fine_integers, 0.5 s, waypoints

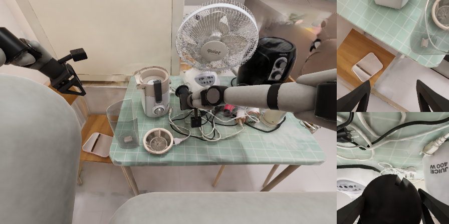R 627 -39 113, 68 10 -72, -14 99 1, 56. L 543 374 259, 23 -38 -90, -85 -53 1, 57. Base. Camera 63 59 632, 70 0 -72, -1 -100 0
62717,-3856,11304,-1675,23732,745,5647,54287,37376,25943,25009,-13799,5749,5726,0,0,0

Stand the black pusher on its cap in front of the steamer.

57738,-7189,12899,4619,25490,2675,1596,54289,37368,25953,25009,-13799,5749,5753,0,0,-5
